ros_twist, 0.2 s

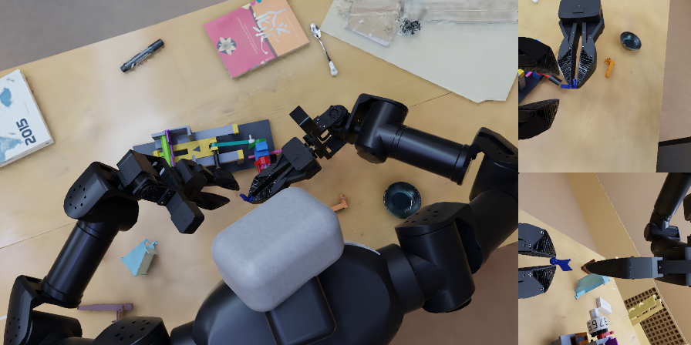R 237 -17 150, -31 93 -20, 87 19 -46, 9. L 259 29 189, -28 -57 -77, -41 80 -44, 31. Camera 96 24 1403, 15 -6 -99, -35 -94 0

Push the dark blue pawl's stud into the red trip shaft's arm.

right_twist: {linear: {x: -0.001, y: 0.001, z: 0.002}, angular: {x: 0.00, y: 0.00, z: 0.00}}
right_gripper: {position: 0.000}
left_twist: {linear: {x: -0.003, y: -0.001, z: -0.001}, angular: {x: 0.00, y: 0.00, z: 0.00}}
left_gripper: {position: 0.033}
